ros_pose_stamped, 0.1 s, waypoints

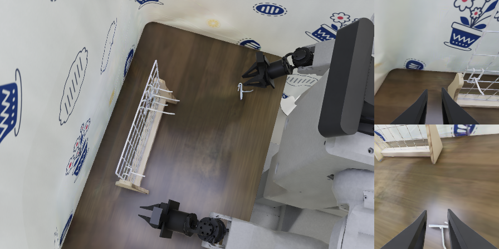R 256 -283 109, 78 39 -48, 31 -92 -23, 30. L 446 259 279, 93 2 -37, 3 -100 2, 19. Camera 311 264 1431, 7 -24 -97, -96 -28 0
right_pose: {position: {x: 0.2562, y: -0.2833, z: 0.1089}, orientation: {x: -0.858, y: -0.084, z: -0.475, w: 0.178}}
right_gripper: {position: 0.0297}
left_pose: {position: {x: 0.4461, y: 0.2591, z: 0.2790}, orientation: {x: -0.828, y: -0.020, z: -0.561, w: 0.001}}
left_gripper: {position: 0.0194}

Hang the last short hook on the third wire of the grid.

right_pose: {position: {x: 0.2356, y: -0.2841, z: 0.0589}, orientation: {x: -0.905, y: -0.150, z: -0.391, w: 0.079}}
right_gripper: {position: 0.0303}
left_pose: {position: {x: 0.4458, y: 0.2587, z: 0.2792}, orientation: {x: -0.828, y: -0.019, z: -0.560, w: 0.001}}
left_gripper: {position: 0.0195}
